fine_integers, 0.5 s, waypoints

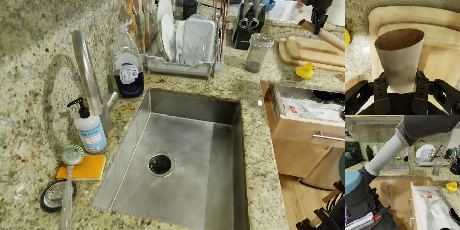R 710 -413 309, -12 -16 -98, 82 -57 0, 42. Camera 57 656 673, 67 -31 -68, -41 -91 2
70958,-41254,30913,26954,14074,-2744,4225

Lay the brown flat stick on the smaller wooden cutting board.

71687,-48006,25255,23982,13331,-7582,265
